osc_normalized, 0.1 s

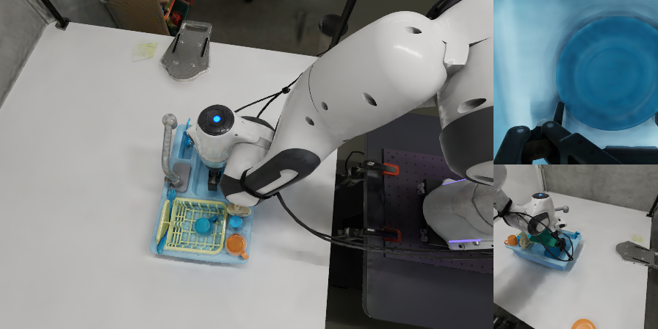R 642 -46 54, 10 1 -99, -5 100 0, 88. Camera 513 174 829, 5 -31 -95, -99 -15 0

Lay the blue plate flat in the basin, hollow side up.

[0.001, -0.001, -0.002, 0.000, 0.000, 0.000, -1.00]
